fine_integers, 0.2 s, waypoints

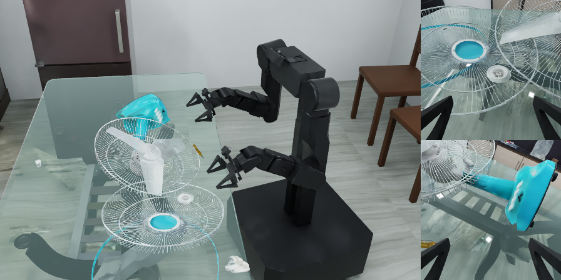R 377 -232 126, 94 0 -34, 10 -95 28, 99. L 441 232 107, 92 1 -39, 1 -100 -2, 99. Camera 907 1487 1201, -28 -78 -56, -94 34 0
37680,-23174,12613,24107,3726,16895,9892,44074,23185,10688,-26053,61,-17216,9921

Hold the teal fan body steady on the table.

38047,-22643,12744,24281,4094,16679,9892,44074,23185,10688,-26053,61,-17216,9921
